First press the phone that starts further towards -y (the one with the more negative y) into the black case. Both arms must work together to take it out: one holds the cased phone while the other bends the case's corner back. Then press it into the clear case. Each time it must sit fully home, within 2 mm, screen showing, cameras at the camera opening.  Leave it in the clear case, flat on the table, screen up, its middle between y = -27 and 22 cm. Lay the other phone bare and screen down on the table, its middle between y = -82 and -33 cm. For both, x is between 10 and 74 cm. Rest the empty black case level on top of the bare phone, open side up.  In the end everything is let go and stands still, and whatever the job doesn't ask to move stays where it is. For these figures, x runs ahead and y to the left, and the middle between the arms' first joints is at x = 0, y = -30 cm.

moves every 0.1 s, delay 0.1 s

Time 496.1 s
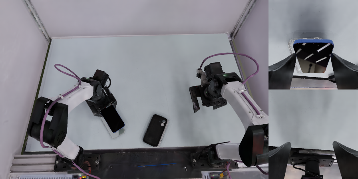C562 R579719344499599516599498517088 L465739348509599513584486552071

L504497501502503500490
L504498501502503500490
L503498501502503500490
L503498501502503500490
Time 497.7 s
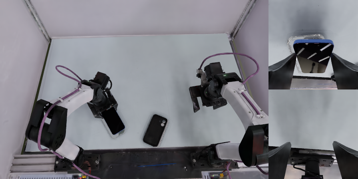C562 R579719344499599516599499517088 L466739346510599514586485549071

L499502498
hold
hold
L499502499
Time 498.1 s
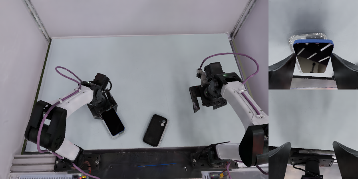C562 R579719344499599516599499517088 L466739345510598514586484548071

L499502499
hold
hold
hold
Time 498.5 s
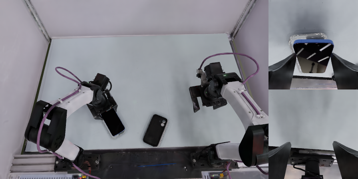C562 R579719344499599516599499517088 L466739345510599514585484550071

hold
L499501499
L499502498
L500502497
